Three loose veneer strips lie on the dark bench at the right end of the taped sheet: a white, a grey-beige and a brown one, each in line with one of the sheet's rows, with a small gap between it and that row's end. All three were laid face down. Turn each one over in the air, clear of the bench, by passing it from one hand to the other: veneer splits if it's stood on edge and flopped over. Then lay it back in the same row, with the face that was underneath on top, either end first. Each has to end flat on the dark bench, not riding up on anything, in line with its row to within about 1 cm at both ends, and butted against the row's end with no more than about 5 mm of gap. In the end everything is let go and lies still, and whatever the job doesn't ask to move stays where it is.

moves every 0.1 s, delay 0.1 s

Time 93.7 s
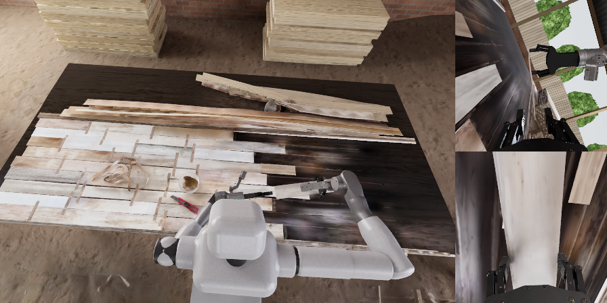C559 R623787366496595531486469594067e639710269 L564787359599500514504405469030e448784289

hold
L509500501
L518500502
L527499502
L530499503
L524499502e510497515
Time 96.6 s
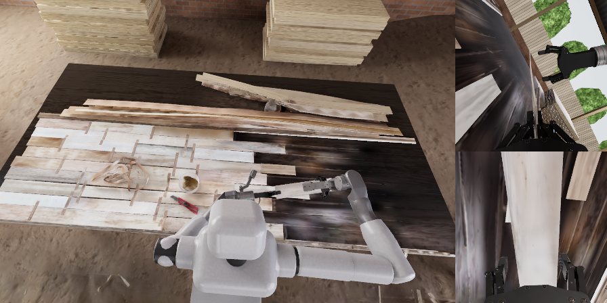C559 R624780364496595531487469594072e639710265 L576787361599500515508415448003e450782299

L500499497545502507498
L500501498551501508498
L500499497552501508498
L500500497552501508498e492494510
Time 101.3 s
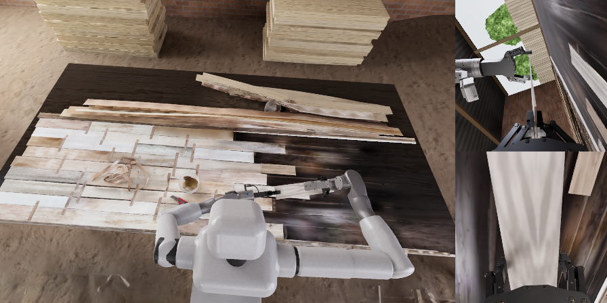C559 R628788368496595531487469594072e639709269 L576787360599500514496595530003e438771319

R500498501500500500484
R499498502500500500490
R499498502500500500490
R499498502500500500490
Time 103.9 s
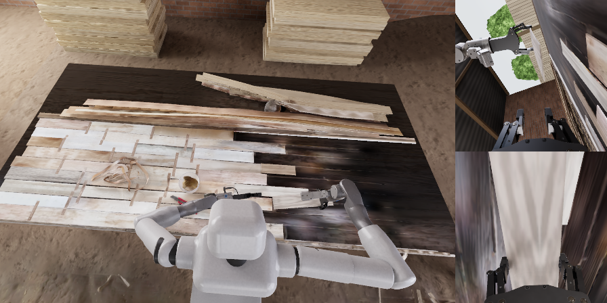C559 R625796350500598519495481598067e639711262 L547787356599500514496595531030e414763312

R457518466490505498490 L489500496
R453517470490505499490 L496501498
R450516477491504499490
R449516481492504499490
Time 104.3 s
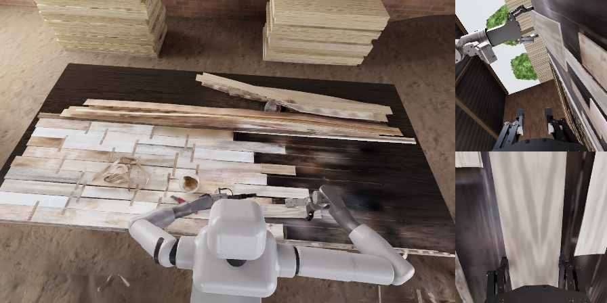C559 R605804336504600504505496600067e639710269 L543787355599500514496595531030e410761309

R454517489496501500490
R460518493
R476516495e497511521
R488514497e498512512
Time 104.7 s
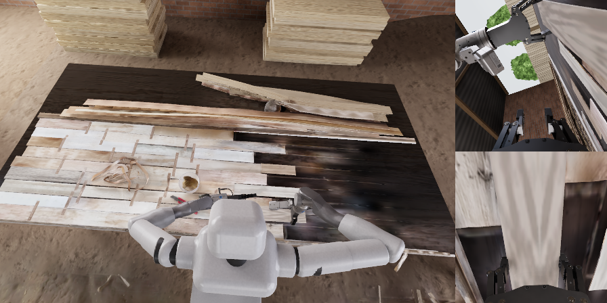C559 R589810334505600501506498600067e638710281 L543787355599500513496595530030e410761309

R496510497
R499503498
hold
hold
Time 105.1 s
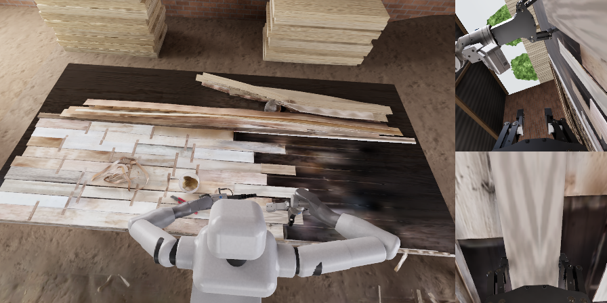C559 R588812333504600500506500600067e638712283 L543787355599500513496595530030e410761309

R500502500
R500504501
R500505500
R501505500
R501504499
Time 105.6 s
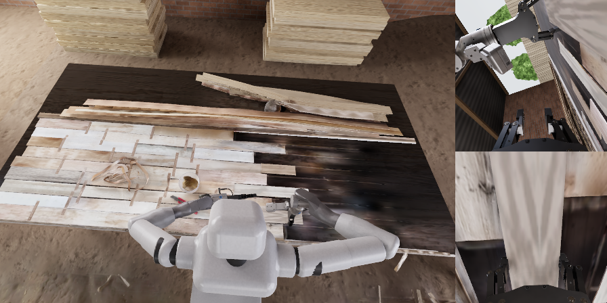C559 R589814334504600501506499600067e638713284 L543787355599500513496595530030e410761309

R499504499
R498504500
R498504500
R499503500
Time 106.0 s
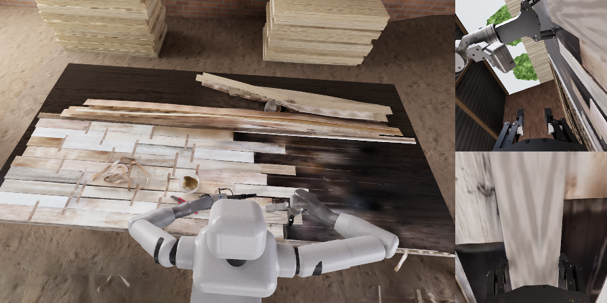C559 R588815334504600500506499600067e638713285 L543787355599500513496595530030e410761309

R498502499
R497501499
R497501500
R496500500
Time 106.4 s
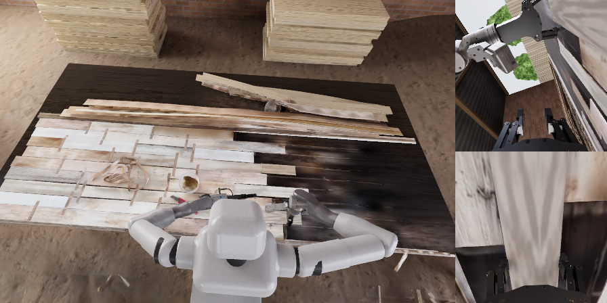C559 R587816333504600500506499600067e637713286 L543787355599500513496595530030e410761309

R496500500
R497500500
hold
R500500500500500500514
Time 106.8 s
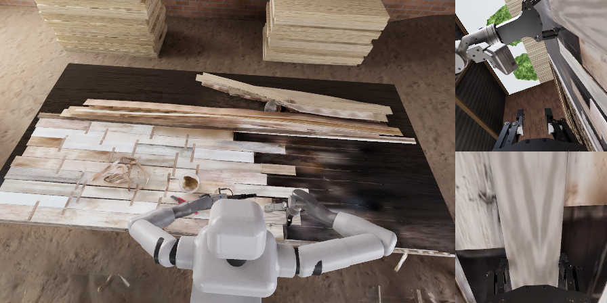C559 R587816333505600500506500600067e637714286 L543787355599500513496595530030e410761309

R500500501500500500506
R500500500500500500505
hold
hold
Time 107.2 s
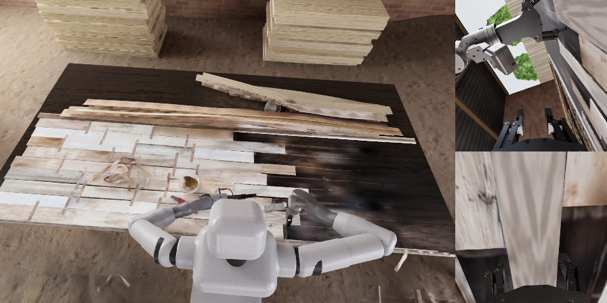C559 R586816333504600500506499600072e637714286 L543787355599500513496595530030e410761309

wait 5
R500494500
R500489501
R503475508
R507464512502500499500
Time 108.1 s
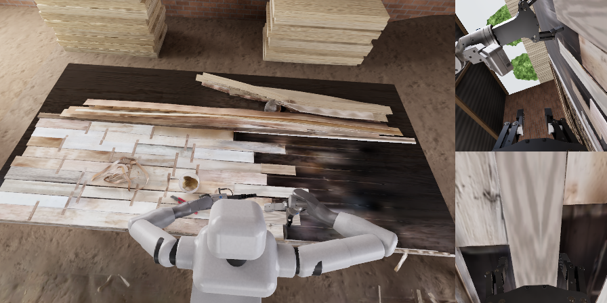C559 R587811333504600498506501600072e638712284 L543787355599500513496595530030e410761309

R513459525507500499500
R517458533509500500500
R520465535509500500500
R521472534509500499500
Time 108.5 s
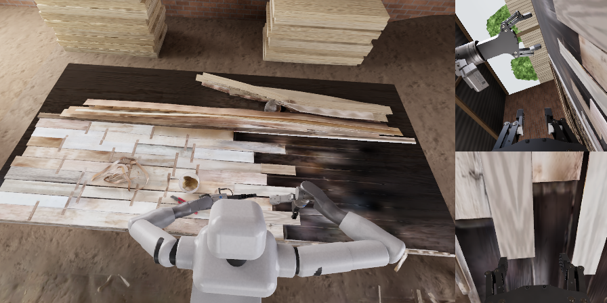C559 R592797342505600506506493600072e638710280 L543787355599500513496595530030e410761309

R515482523506500499500
R510489516503500500500
R505495508
R502498504
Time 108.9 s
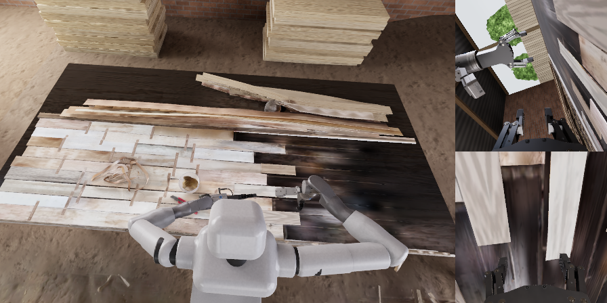C559 R598791350506599513505486599072e639709278 L543787355599500513496595530030e410761309

hold
hold
hold
hold
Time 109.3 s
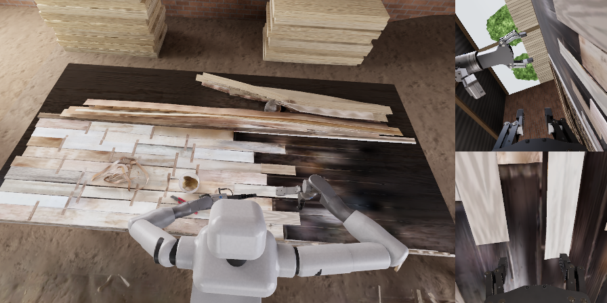C559 R598791350506599513505486599072e639709278 L543787355599500513496595530030e410761309

hold
hold
hold
hold
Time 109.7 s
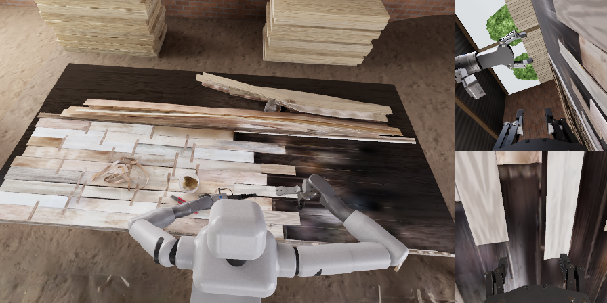C559 R598791351506599513505486599072e639709278 L543787355599500513496595530030e410761309

hold
hold
hold
hold
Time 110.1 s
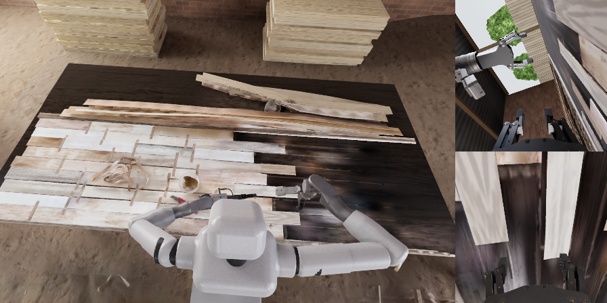C559 R598791351506599513505486599072e639709278 L543787355599500513496595530030e410761309

done
